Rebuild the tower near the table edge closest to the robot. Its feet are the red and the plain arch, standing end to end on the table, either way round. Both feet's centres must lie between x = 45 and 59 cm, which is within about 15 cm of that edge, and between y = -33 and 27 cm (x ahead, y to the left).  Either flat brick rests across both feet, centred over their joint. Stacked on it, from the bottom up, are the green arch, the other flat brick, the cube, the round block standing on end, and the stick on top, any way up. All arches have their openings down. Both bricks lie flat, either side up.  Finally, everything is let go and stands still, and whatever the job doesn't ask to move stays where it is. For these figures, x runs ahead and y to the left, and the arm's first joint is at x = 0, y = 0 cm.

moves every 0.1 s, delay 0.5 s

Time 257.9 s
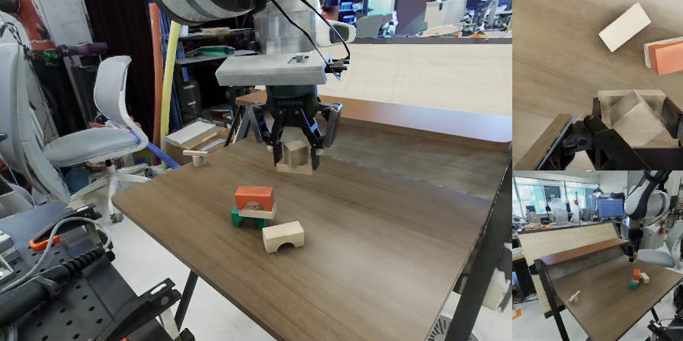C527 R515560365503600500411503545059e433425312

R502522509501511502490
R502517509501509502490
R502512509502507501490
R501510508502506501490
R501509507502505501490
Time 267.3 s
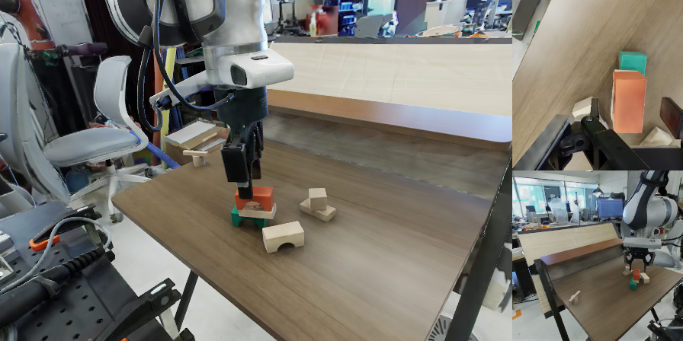C527 R493567361499600499521501598063e420421319

R507505503
R507505503
R506504502501499500460
R505504502500499500460
R504502502500499500460
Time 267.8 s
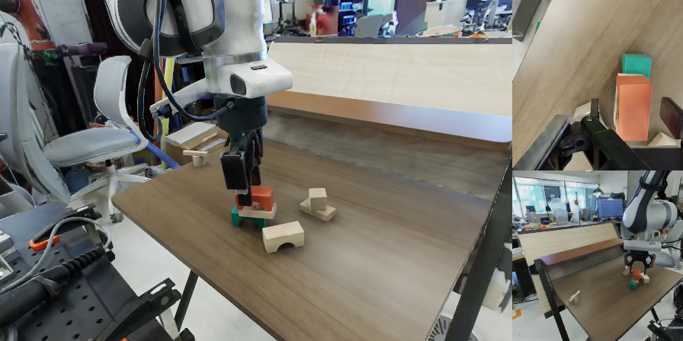C527 R493569361499600499521501598063e421422320

R503501502500499500460
R501500501500500500460
R500499500500500500469
R499499499500500500470
R499499499500500500471
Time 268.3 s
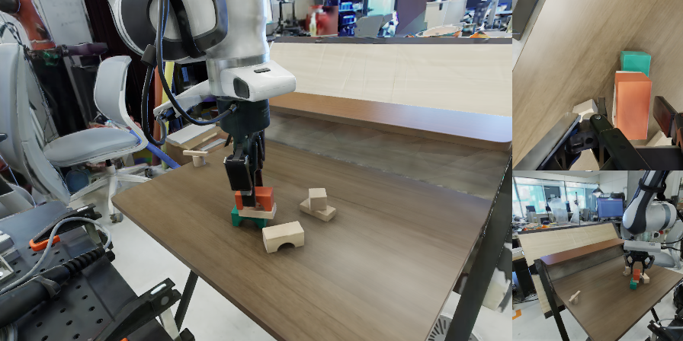C527 R494570361500600500521500598046e422423320

R499499499500500500471
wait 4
R499491499500499500490
R499484499500498500490
R496476493500493500490
R493470487500488500490
R485478472499483501490
R477489459498480501490
R477496459498483501490
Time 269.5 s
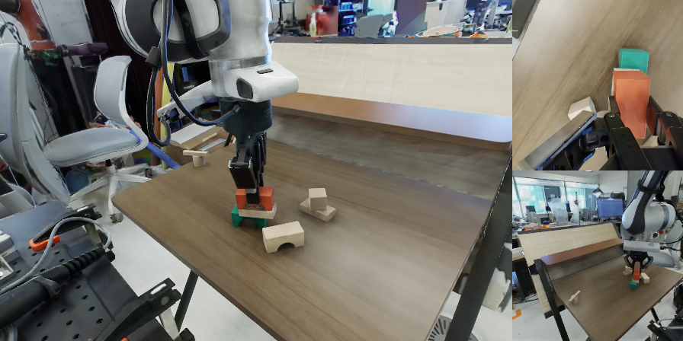C527 R495570362500600500520500598030e422423321

R478508460498482500490
R480514466499482500490
R482517471499482499490
R488519480499485499490
R494518488499489499490
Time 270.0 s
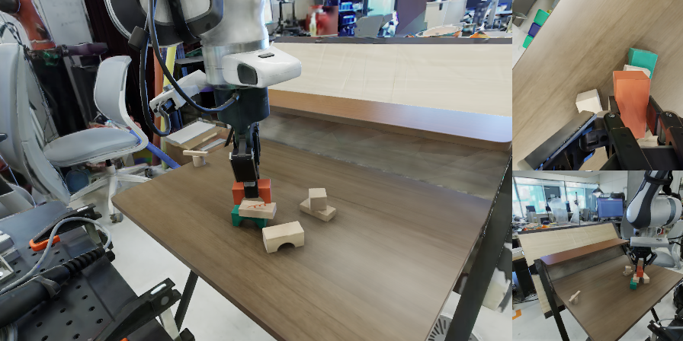C527 R494565359500600501507499600030e420420317

R498518494499491499490
R501517497499493499490
R503515498499495499490
R505513500500497499490
R507511501
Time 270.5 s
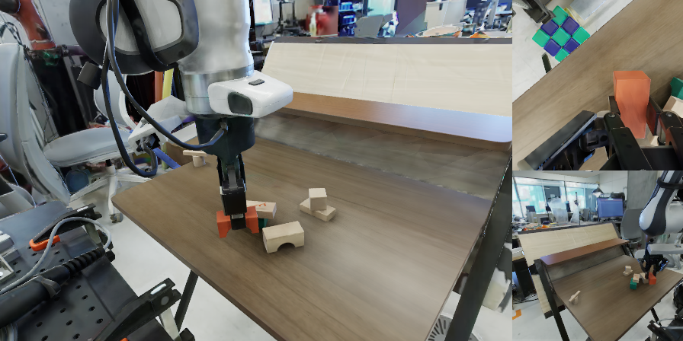C527 R488571347499600500487500599030e422418313

R508511502
R509511503
R508509503
R506507503
R505505503
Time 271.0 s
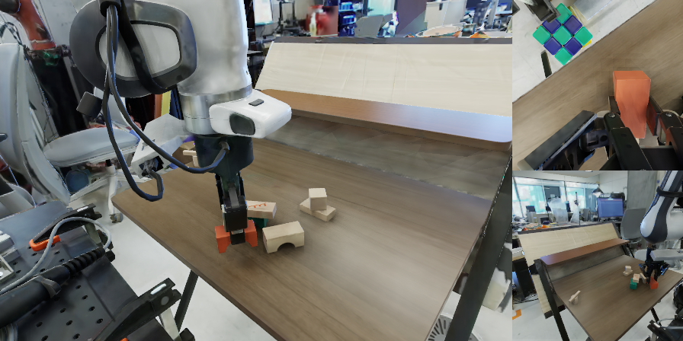C527 R487576345499600500480500598030e425421314

R504503503
R504502502
R503502502
R503502501
R502502501
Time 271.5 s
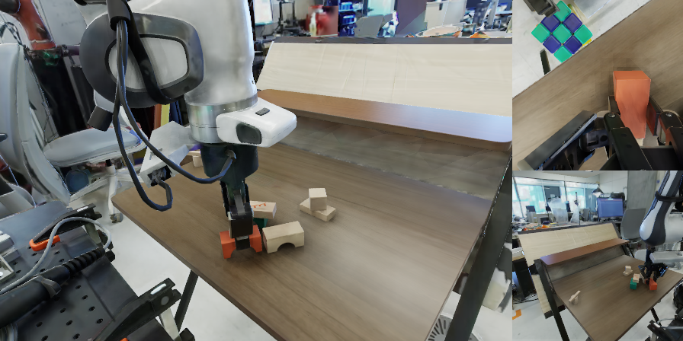C527 R489579345499600500479500598030e427423315

hold
hold
hold
hold
hold
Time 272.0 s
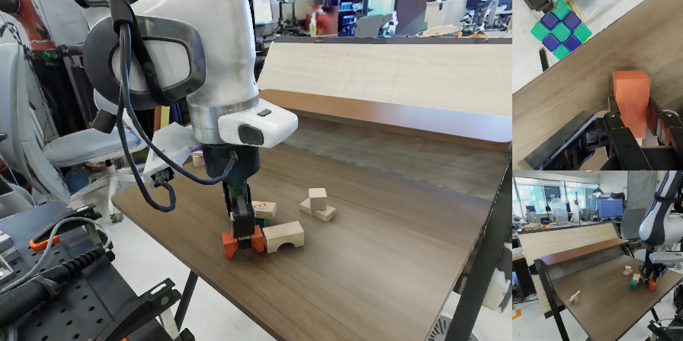C527 R490580346500600500479500598030e428423315

R503501500
R507503500
R506504500
R504505500
R502504500
R501503500
R500501500499500500522
R500500500499500500522
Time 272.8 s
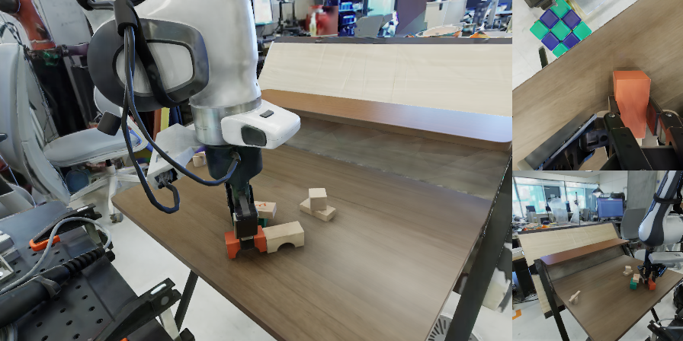C527 R491580346500600500479500598030e428424315

R500500500499500500522
R500500500499500500514
R499501500499500500506
R499501499
R499500499
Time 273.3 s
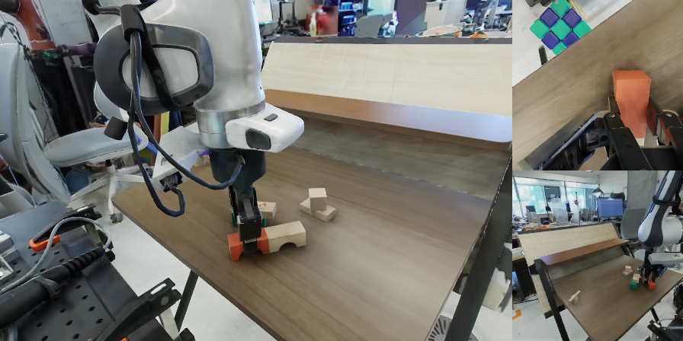C527 R491581346500600500479500598034e429425316

hold
hold
hold
hold
hold
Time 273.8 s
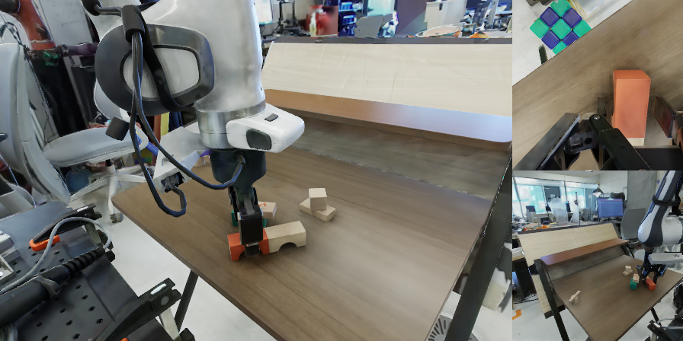C527 R492581346500600500478500598052e429425316

R500492500
R499485500
R499467500500505501500
R497451500501509501500
R496433502501514501500
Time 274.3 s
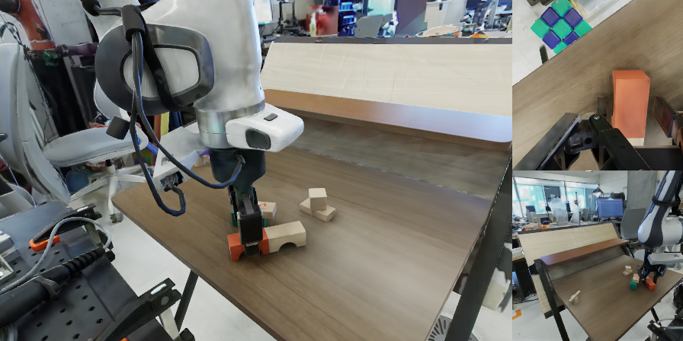C527 R492581346500600500479500598052e429425316

R493422502501517502500
R490426504501516502510
R487435506502515502510
R488460511502512502507
R490482516501511502500
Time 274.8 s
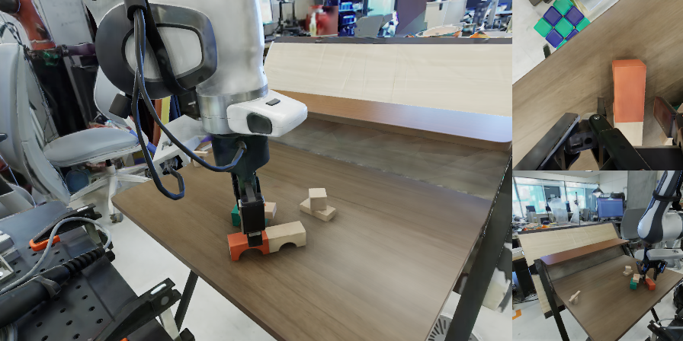C527 R493577346501600499483502598052e427423316

R493509519500511502500
R497527522499512502500
R501533522500511502500
R504537522501510502500
R506535521502509501500
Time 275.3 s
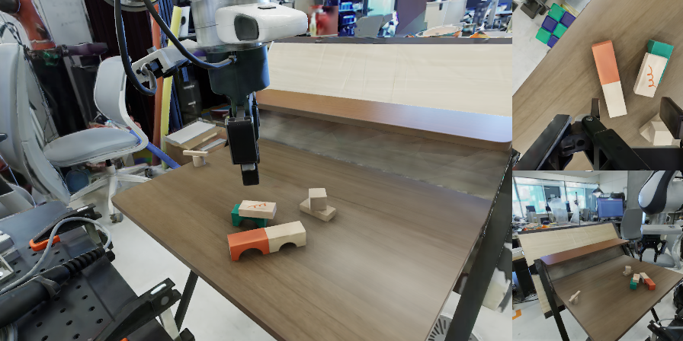C527 R495553351501600500503500600062e416412308

R506531519502508500500
R505526517503508500500
R504521516503507500500
R503515514503505500500
R503513512503504500500
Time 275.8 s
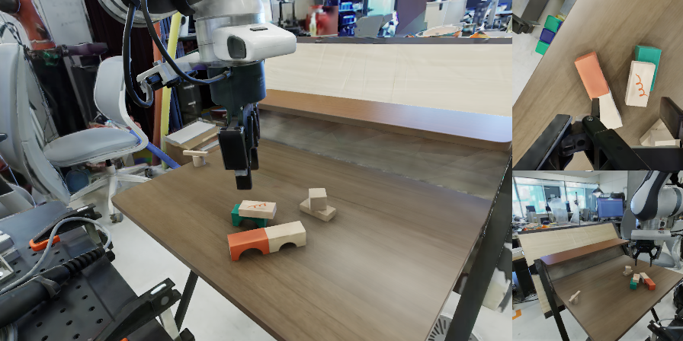C527 R494558355500600498515502599061e417415313

R502512510504503500500
R501512509504503500500
R500513509504503500500
R500513508503503500500
R500510508503503500500
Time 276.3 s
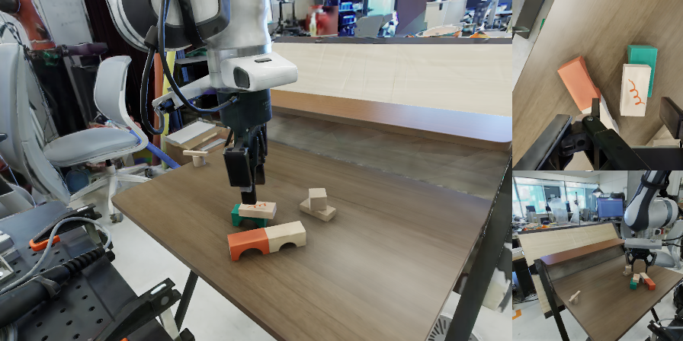C527 R495567359500600497523503597061e421422320

R500507508504502500500
R500505508504502501500
R500503507504502501500
R500503507504502501500
R500503506504501501500
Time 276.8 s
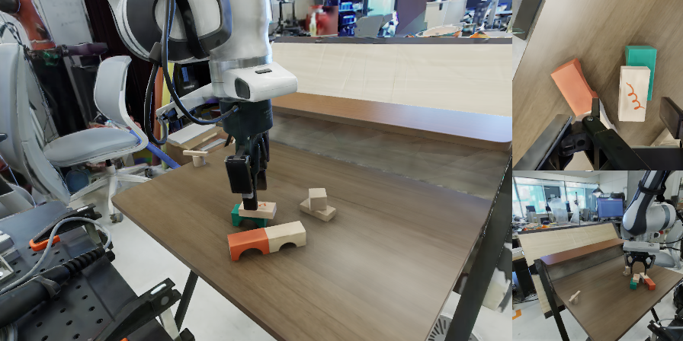C527 R495571360500600497525503597061e422424321

R500503505503501500500
R501502502
hold
hold
hold
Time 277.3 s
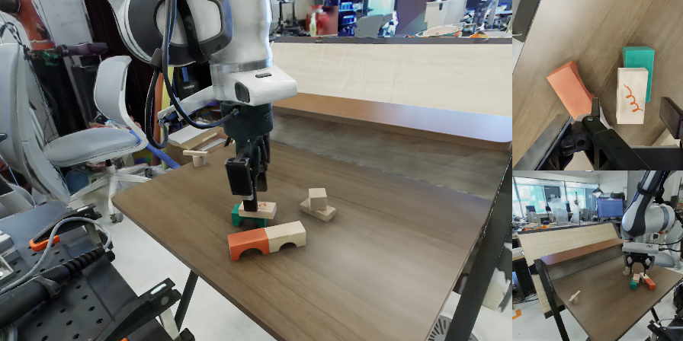C527 R495572361500600498527502596061e422425322

hold
hold
hold
R499504500
R499509500
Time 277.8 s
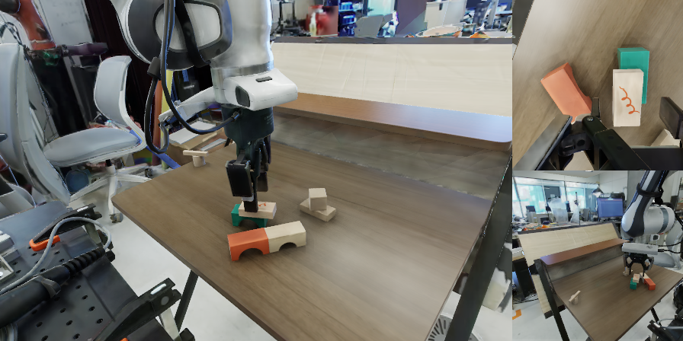C527 R496572361500600500527500596061e423425322

R499512500
R500514500
R501511500
R502506500
R502503500
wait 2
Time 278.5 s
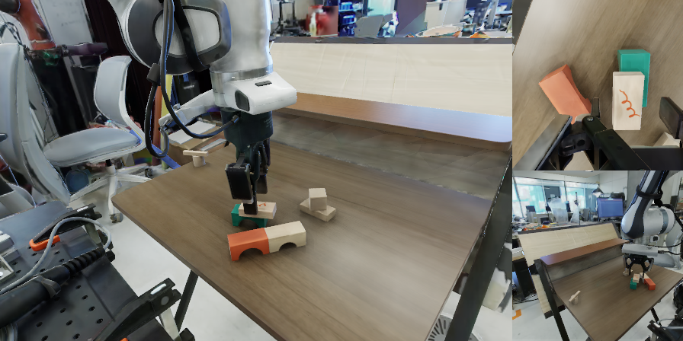C527 R495574361500600500527500596061e424426322

hold
R501500501500499500460
R500500500500499500460
R500500500500500501460
R500501500500500501460
R500500500500500501461
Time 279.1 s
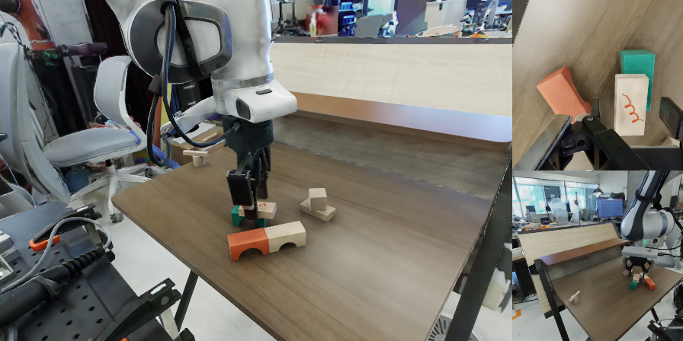C527 R495576361500600500527500596061e425427323

R499500500500500500470
R499500500500500500472
R499500500499500500472
R499500500499500500472
hold
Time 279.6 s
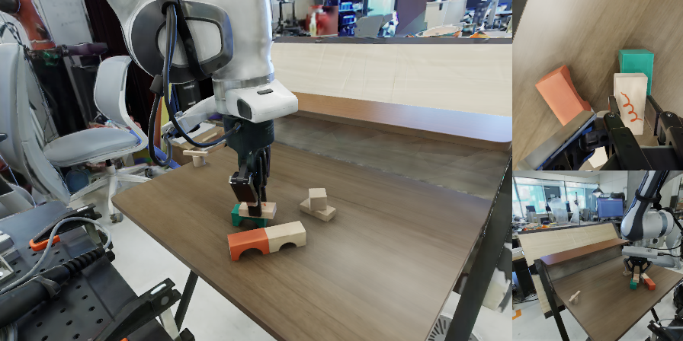C527 R496576361500600500527500596030e425427323

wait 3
R499493499499498500490
R499485498499496501490
R502480489499489501490
R504476480500482500490
R506477470500476500490
R505481463500475501490
R500486467499480501490
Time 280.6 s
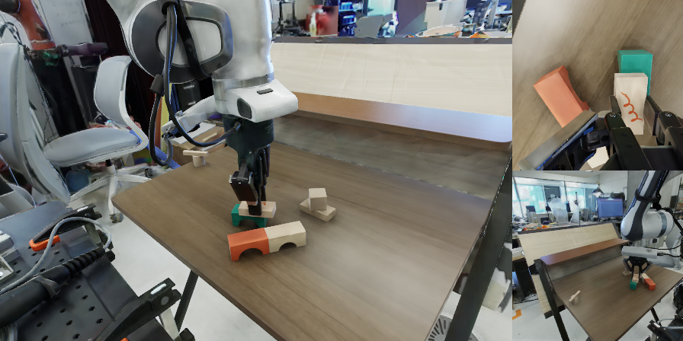C527 R495576362500600500526500597028e425427323

R497491471500482501490
R495494477500483501490
R495495480500484501490
R497495481500486500490
R497493486501490499490
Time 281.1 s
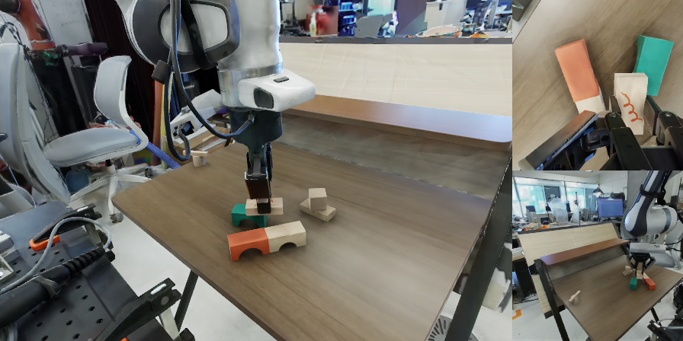C527 R499573357501600500505500600028e425425320

R496495490501493499490
R496497493501494499490
R497499495501494498490
R498502495501494498490
R499502494501495498490
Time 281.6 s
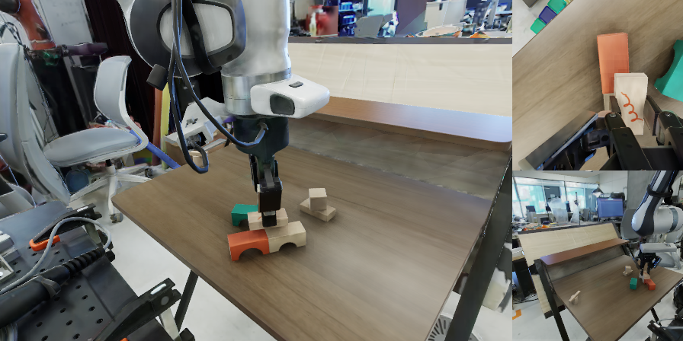C527 R500574350499600499487501599028e428424316

R500502494500496498490
R501500494500497498490
R501499495500498498490
R502498496501498497490
R502498496501498497490
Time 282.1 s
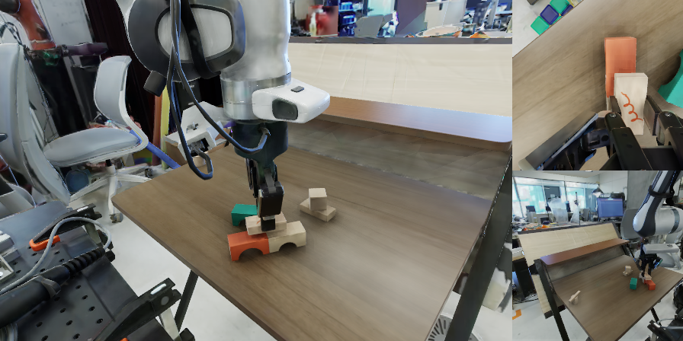C527 R499575349498600499481500598028e428424315

R501498496
R499497496
R498496498
R498495499
R498496500
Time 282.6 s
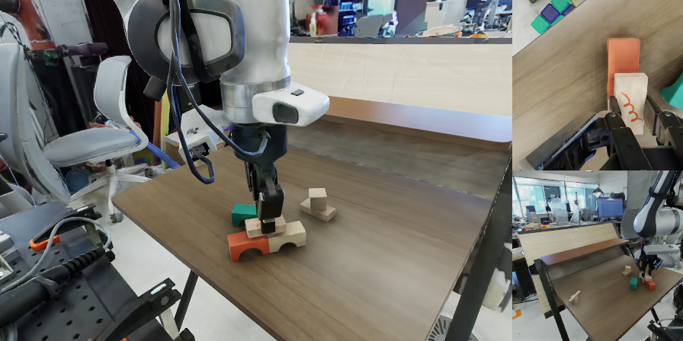C527 R499575348498600499480500598028e429425315

R498496500
R499498500
hold
hold
hold
